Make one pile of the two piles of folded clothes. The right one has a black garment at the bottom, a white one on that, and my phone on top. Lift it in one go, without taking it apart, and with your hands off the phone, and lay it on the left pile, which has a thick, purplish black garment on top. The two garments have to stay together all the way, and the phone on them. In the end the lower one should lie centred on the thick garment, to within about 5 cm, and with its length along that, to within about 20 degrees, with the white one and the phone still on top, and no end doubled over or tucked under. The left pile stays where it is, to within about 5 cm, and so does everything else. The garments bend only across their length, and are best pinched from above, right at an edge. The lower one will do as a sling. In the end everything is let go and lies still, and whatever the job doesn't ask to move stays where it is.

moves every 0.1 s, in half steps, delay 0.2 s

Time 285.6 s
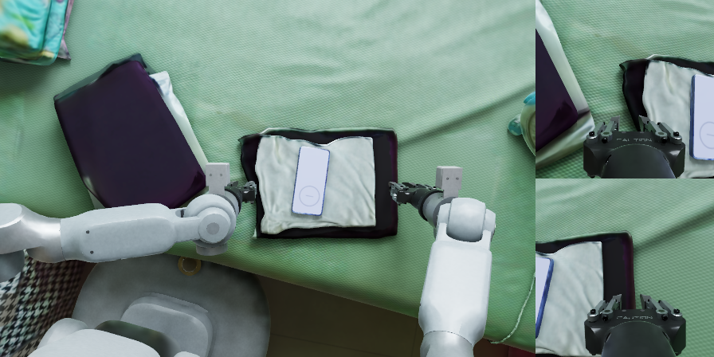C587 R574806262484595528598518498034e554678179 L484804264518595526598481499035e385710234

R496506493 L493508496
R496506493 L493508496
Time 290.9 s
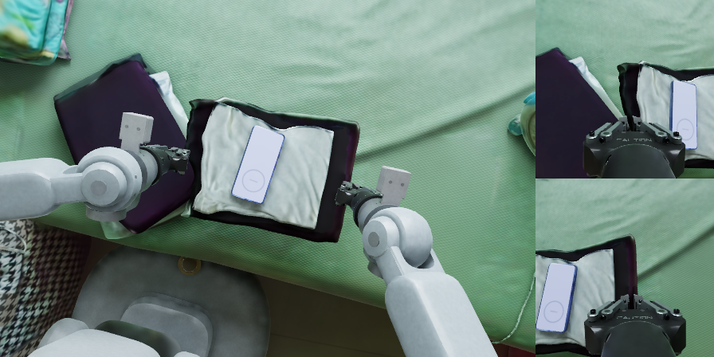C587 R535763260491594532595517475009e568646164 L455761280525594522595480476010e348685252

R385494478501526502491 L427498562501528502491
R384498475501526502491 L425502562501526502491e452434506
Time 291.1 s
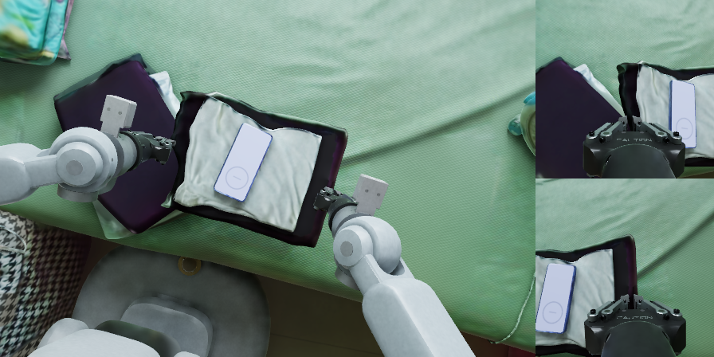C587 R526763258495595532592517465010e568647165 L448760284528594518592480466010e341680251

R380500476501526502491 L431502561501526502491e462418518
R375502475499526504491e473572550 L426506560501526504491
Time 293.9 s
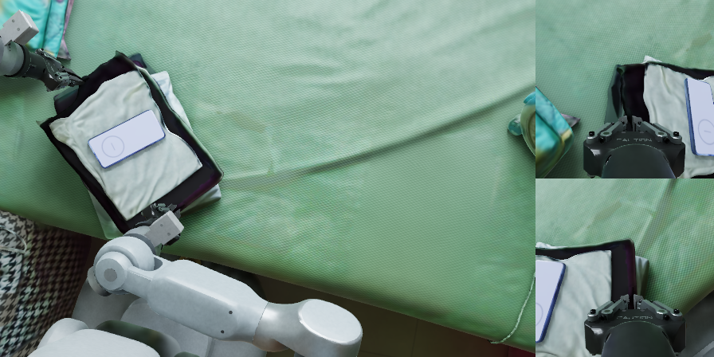C587 R446789249513594530556518419009e520705193 L395785321533594500557480420010e341646266

R495500497
hold
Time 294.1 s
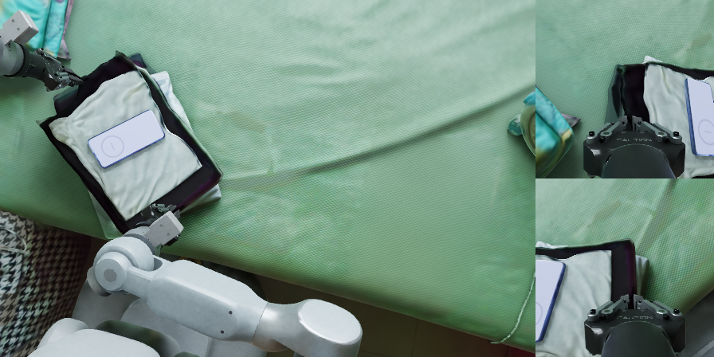C587 R446789248513595530556518419009e520705193 L395785321533594500557480420010e341646266

R499500498500500500519 L502500499500502500519
R500500500500500500519 L502500499500502500519
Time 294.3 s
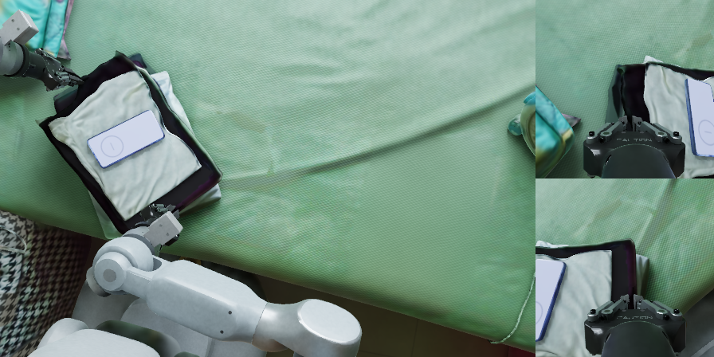C587 R446789248513595530556518419009e520705193 L394785321533594500557481420010e341646266

R502500499500500500515 L501500498500500500515
R505500503 L506500492498500499505
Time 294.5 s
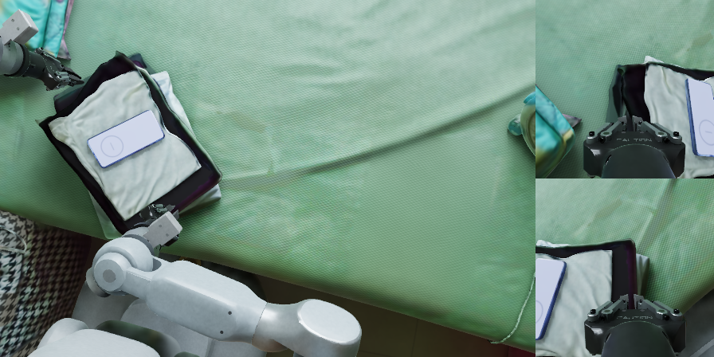C587 R445789248513595530557518419011e520705193 L394785321533594501557481420012e341646266

R505500503 L507500494
R507502502 L504500499
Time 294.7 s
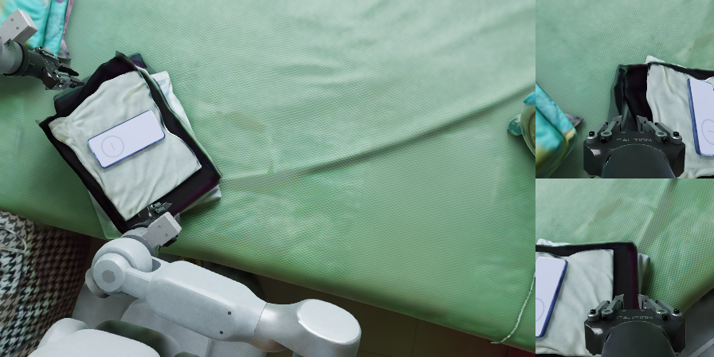C587 R445788248512595530557518420027e520705193 L394785321532595501557481420027e341646266

R505502503
R506484500501502498505 L501484502
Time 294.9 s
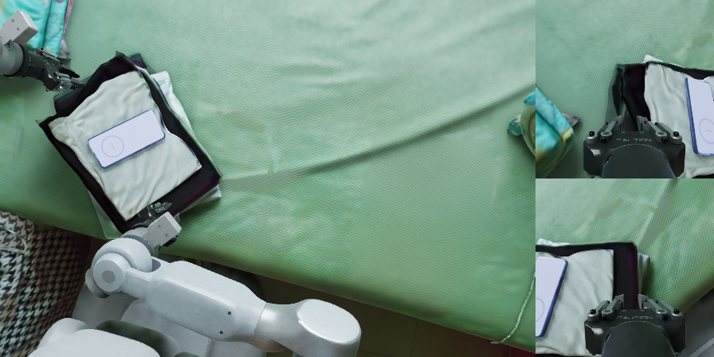C587 R445788248512595530557518420027e520705193 L394785321533595500557480420028e341646266

R505466496501502498505 L499468504
R504438484501500502516 L492442509502500499517
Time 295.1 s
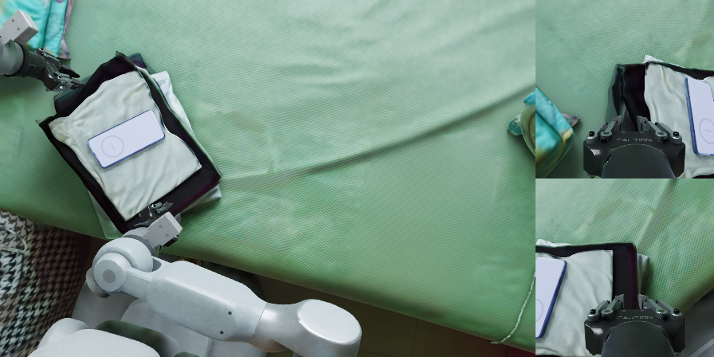C587 R445788248513595530556517419027e520705193 L394785321533595500557480420028e341646266

R508422472501498502514e544434570 L485428507500502500517
R511420461502496506524e557418572 L478424511500502500527
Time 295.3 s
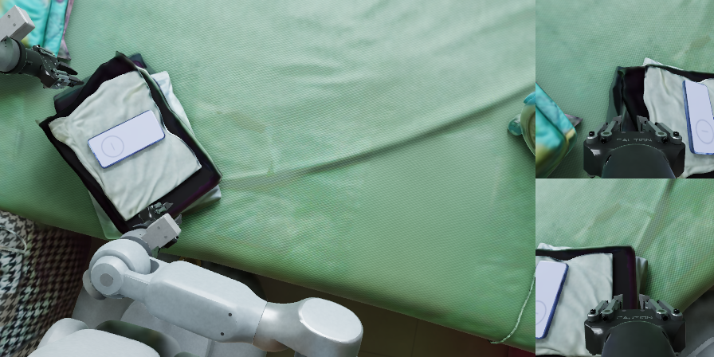C587 R446784247514595529556517419033e521703195 L394780322533595500557481420030e339643265

R512450484503494503518 L487458506500500500519
R503484489501498502511 L495490497500500500512
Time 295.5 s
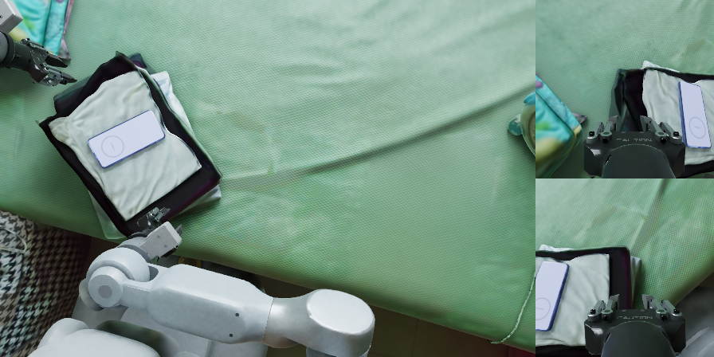C587 R447776243513595529555518419045e525698200 L392772323533595500556481420045e336639264

R498498499 L500502494e506492505
Le506492505
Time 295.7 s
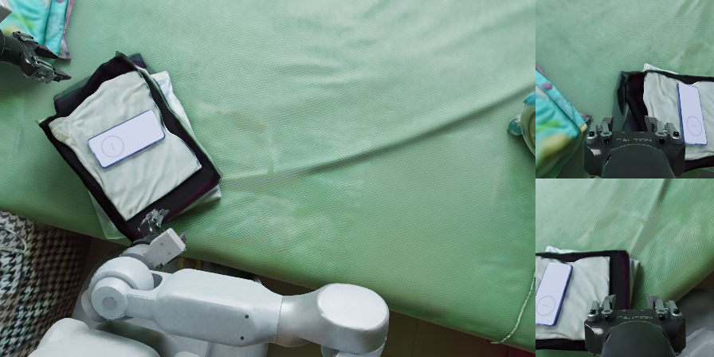C587 R448773241511595530557518420057e529693203 L391769324533595501557481420057e335636263

hold
hold
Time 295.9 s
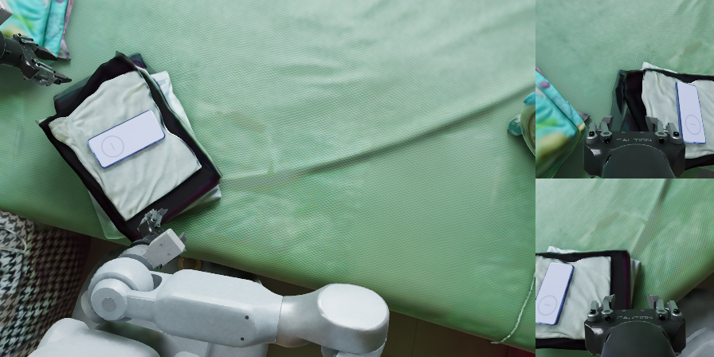C587 R448772242511595530557519420059e529693203 L391769323533595500556481420060e335636263

hold
hold
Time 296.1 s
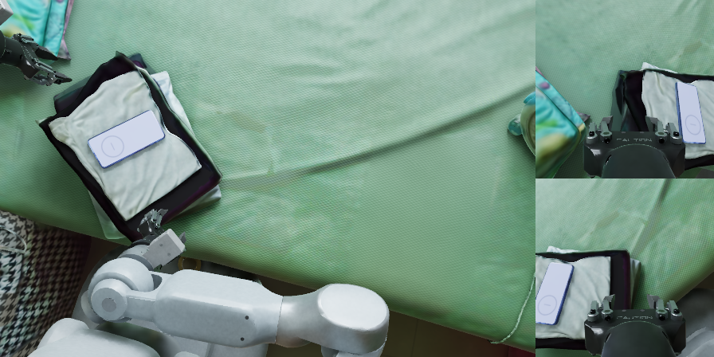C587 R448772241511595530557519420059e529693203 L391769323533595500556481420060e336636264

hold
hold
hold
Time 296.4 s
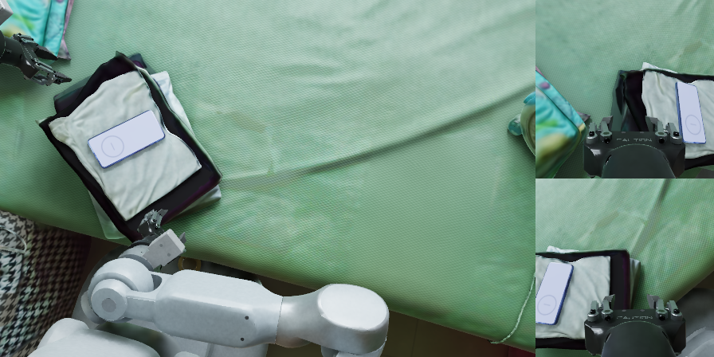C587 R448772241511595530557519420059e529693203 L391769323533595500556481420060e336636264

hold
hold
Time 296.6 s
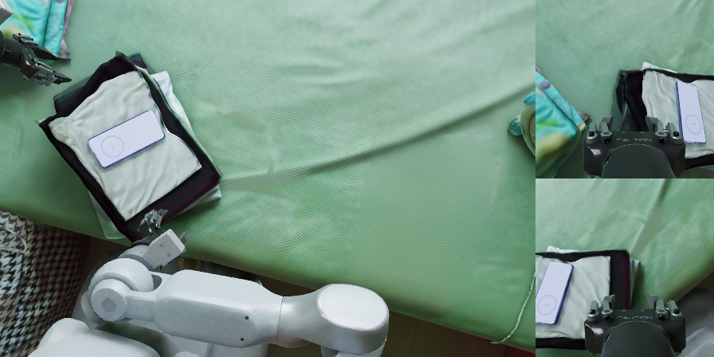C587 R448772241511595530557519420059e529693203 L390769323532595500556481420060e336636264

hold
hold
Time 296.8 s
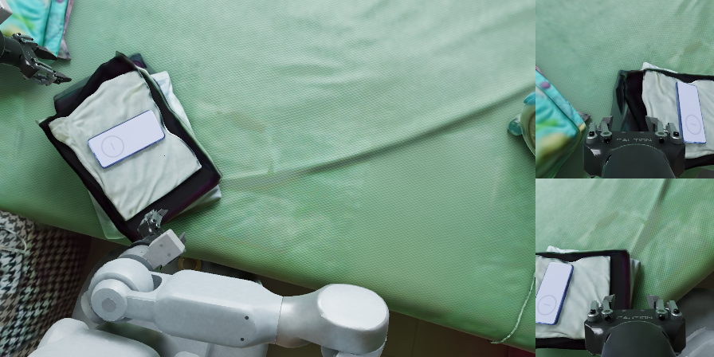C587 R448772241511595530557519420059e529693203 L390769323533595500556481420060e336636264

hold
hold
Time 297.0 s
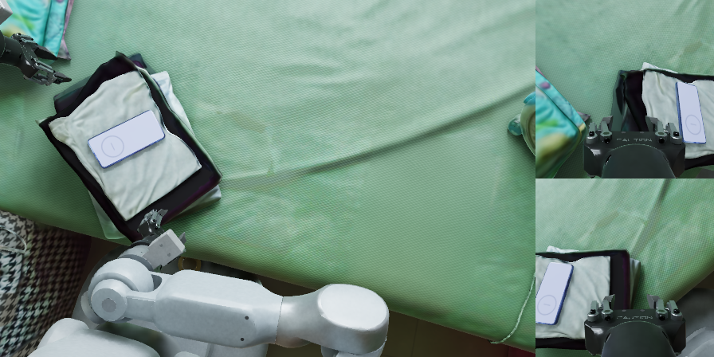C587 R448772241511595530557519420059e529693203 L391769323533595500556481420060e336636264

hold
hold
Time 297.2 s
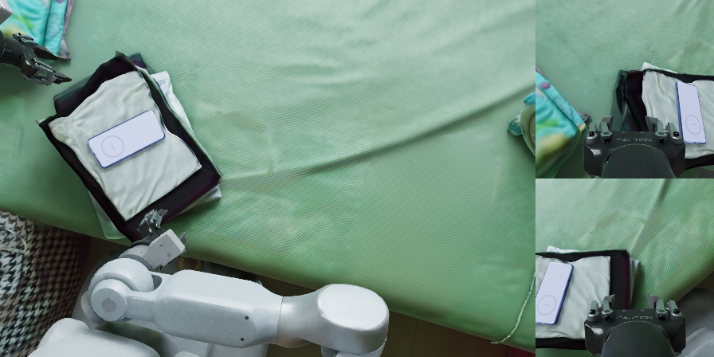C587 R448772241511595530557519420059e529693203 L391769323533595500556481420060e336636264

hold
hold
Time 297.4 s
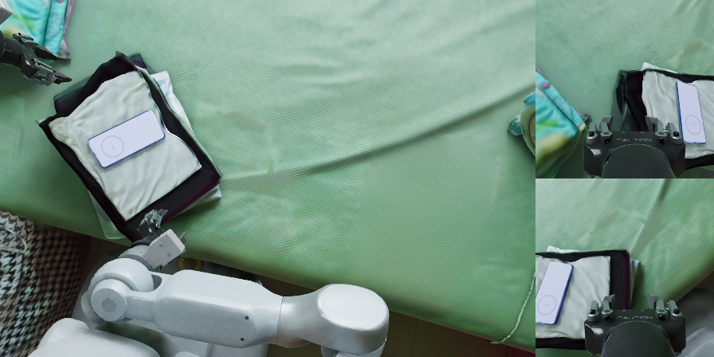C587 R448772241511595530557519420059e529693203 L391769323533595500556481420060e336636264

hold
